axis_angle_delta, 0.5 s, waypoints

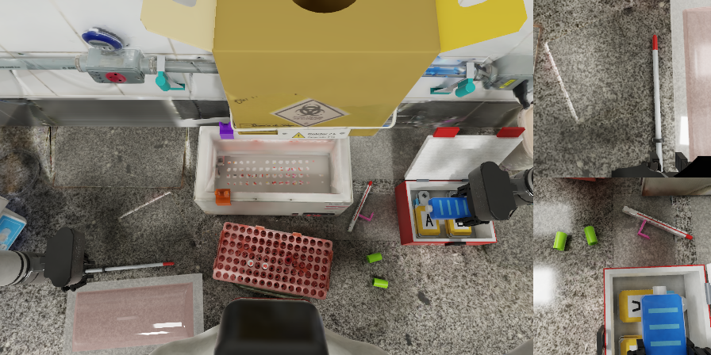R 305 -432 104, 0 10 -99, 100 2 0, 48. L 163 413 57, 1 -10 -99, -100 -9 0, 24. Camera 149 5 845, 29 0 -96, 1 -100 0

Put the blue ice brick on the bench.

right position: -10.8 -0.7 0.7; rotation: 0.25 -0.79 0.57 0.1; gripper: 0.4
left position: 0.0 0.0 0.0; rotation: 0.82 0.29 -0.49 0.1; gripper: 2.4
